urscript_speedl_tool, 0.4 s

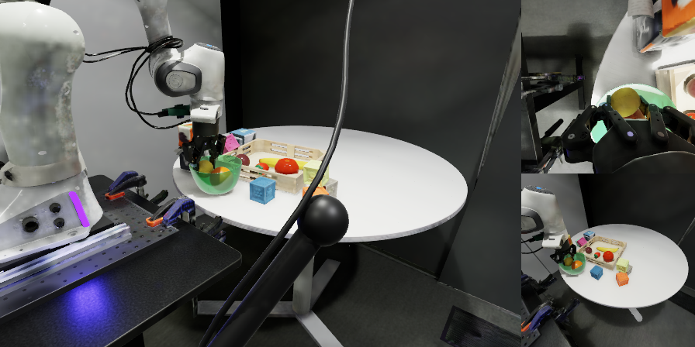R -167 374 923, -11 99 8, 69 2 73, 52. Camera 437, 0 39 92, 100 0 0

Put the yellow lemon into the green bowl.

speedl(in_tool([-0.001, -0.001, -0.001, 0.00, 0.00, 0.00]), a=5)
rq_move(220)
